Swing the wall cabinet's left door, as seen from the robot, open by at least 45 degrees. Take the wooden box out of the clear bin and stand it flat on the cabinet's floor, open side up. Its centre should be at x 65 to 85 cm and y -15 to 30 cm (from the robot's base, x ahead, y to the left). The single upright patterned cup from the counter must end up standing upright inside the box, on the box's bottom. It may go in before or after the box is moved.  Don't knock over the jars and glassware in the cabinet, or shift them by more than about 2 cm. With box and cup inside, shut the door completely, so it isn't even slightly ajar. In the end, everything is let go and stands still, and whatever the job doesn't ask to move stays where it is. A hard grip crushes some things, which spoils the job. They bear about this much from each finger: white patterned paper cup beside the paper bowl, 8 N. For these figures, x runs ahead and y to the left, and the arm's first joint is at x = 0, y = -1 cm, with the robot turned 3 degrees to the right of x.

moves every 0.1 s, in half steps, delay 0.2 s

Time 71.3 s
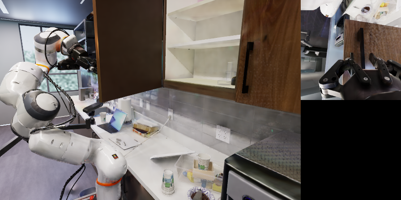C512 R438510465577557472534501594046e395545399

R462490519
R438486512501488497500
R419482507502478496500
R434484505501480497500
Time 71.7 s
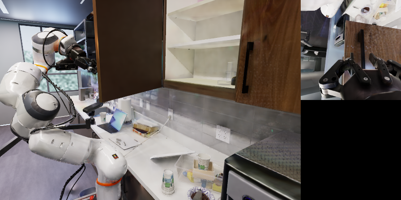C512 R434510465578556473532501595046e395545399

R438490484501472497500
R442500466500464496500
R442508450500456496500
R439512440501450493500
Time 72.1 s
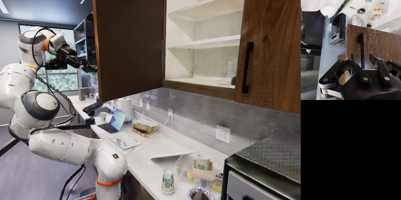C512 R425508464582554484519500598046e396546395

R456514435502450495500
R479514438500452496500
R512512445498456501500
R539510451497460506500
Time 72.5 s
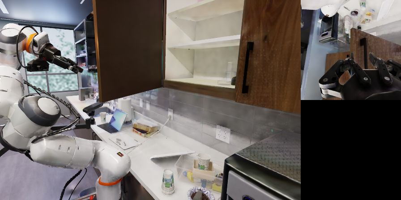C512 R415509454585553505493501600046e403548381

R563506457493462513500
R576504459494464517500
R581504461492464518500
R580506459492464518500
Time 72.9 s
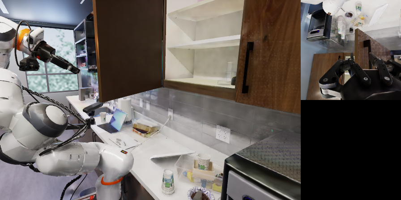C512 R421508445579558520473503596046e415550369

R578506458492462518500
R574506456494462517500
R573506454495464519500
R571508451495464519500
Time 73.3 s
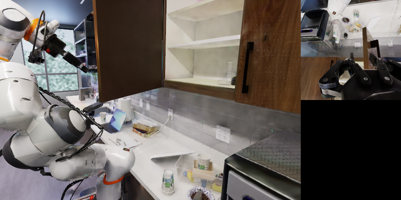C512 R434507437566568530455504589046e431550361

R574510456494466517500
R579510460494468515500
R567510472495476512500
R570514495498486505500
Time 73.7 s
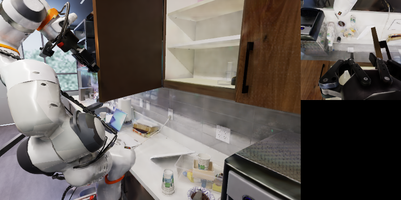C512 R446506430552576539439501579046e444552357

R573514516501496497500
R571514529504502491500
R576512542508508486500
R580512549509512483500
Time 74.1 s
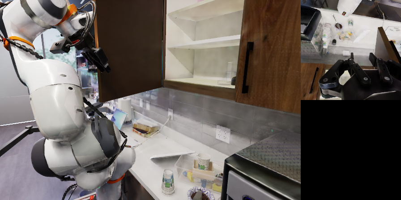C512 R457507430545579542433499574046e453553355

R583512550511512482500
R587512552512512481500
R589510551512512481500
R586510550512512481500
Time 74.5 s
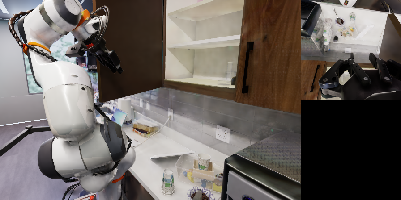C512 R468509438550576541436501577046e458555354

R585510549512512481500
R585508549514512480500
R582506548514512480500
R580506549515514482500
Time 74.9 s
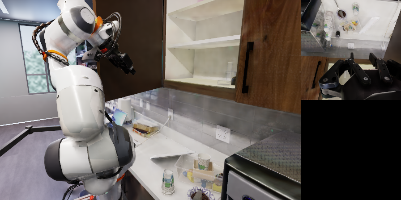C512 R481510446557572541440502580046e462557354

R580504549515514482500
R578502548516514484500
R578502548518514483500
R579500550518514483500
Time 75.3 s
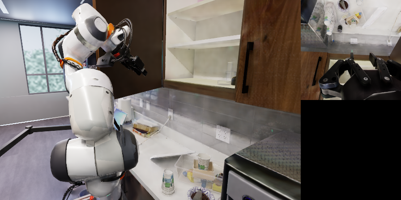C512 R494512454563567539444504583046e465558353

R577498546518514483500
R575498547519514485500
R571496545519514485500
R567494541519512485500
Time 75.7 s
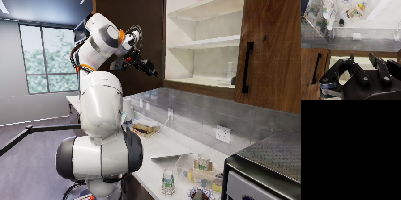C512 R506514462569562538449504586046e468558354

R550490532515510487500
R540486526515510487500e507504501
R532482521514510488500
R529480516514510488500
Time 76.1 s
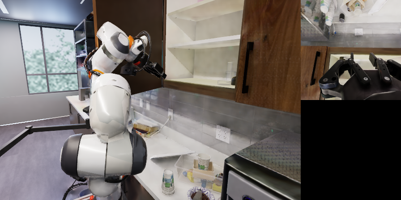C512 R516516468572558538452503587046e470559354

R526480513512510489500
R522478511512510489500
R519476510511510491500
R519476510511510491500
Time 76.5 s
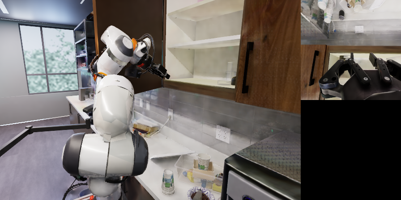C512 R520517471574555538453503588046e471559355

R519476510510510490500
R520474512510510490500
R514474508510510490500
R508474507509508492500
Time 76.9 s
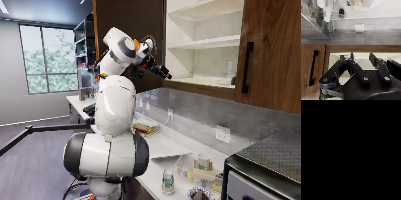C512 R522517472575554538454502589046e472559355

R505472504509508492500
R504472502509508492500
R504472502509508492500
R503472501508508493500
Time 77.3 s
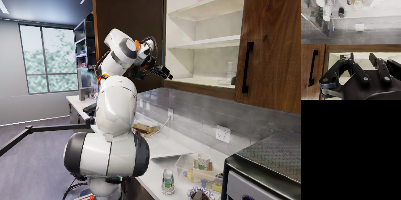C512 R523517473575554538454502589046e472559355

R501478502506506494500
R498484501504504495500
R496488500
R497492499
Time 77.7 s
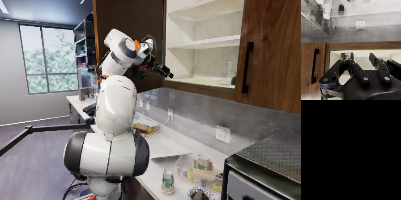C512 R524515473578551538456500590046e472558355

R499496498
hold
hold
hold
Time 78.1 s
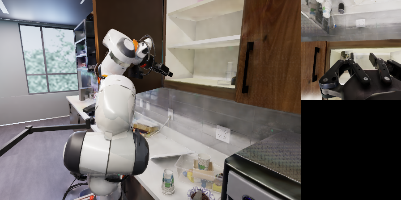C512 R523514473578550538457500590046e472558355

R506502499e501498502
R521508504497496502500e505500502
R543520515496492505500e515504503
R569536525492486507500e524508502
R597556537488480507500e536514503
R615576545486474508500e546520504
R626596553486468508500e555528504
R630618560487462510500e561538502
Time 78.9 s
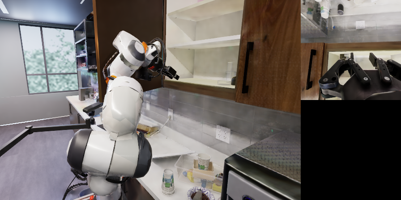C512 R536520477574554540452501588046e475559356

R631642561487460510500e565546502
R624664561487456510500e567556501
R614684560491454508500e566566499
R598700560492452507500e564576496
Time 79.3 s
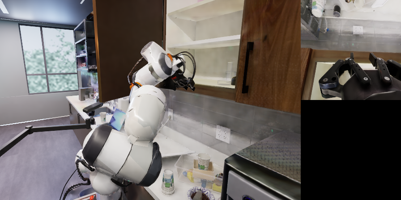C512 R559540486563562547438503579046e483562357

R581714558497450506500e562586495
R558724554499450507500e559594494
R536728551504450507500e555602492
R513726548507452505500e548606491
